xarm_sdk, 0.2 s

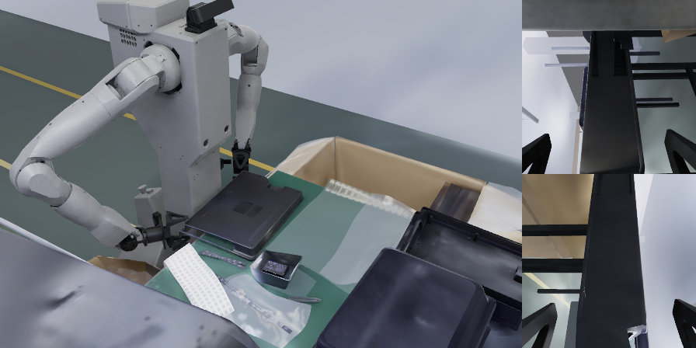R 128 -195 0, 59 80 -3, 1 3 100, 89. L 105 179 6, 55 -84 -3, -2 3 -100, 89. Camera 1219 -1352 1309, -45 69 -56, 83 55 0
right.set_servo_cartesian([127.9, -194.8, -0.3, 91.6, 0.3, 143.6])
right.set_gripper_position(844)
left.set_servo_cartesian([105.3, 179.3, 5.5, -91.9, -0.1, -146.8])
left.set_gripper_position(841)

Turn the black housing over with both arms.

right.set_servo_cartesian([126.7, -188.5, -2.3, 91.3, -0.3, 143.5])
left.set_servo_cartesian([105.3, 172.0, 5.3, -91.1, 0.1, -147.1])
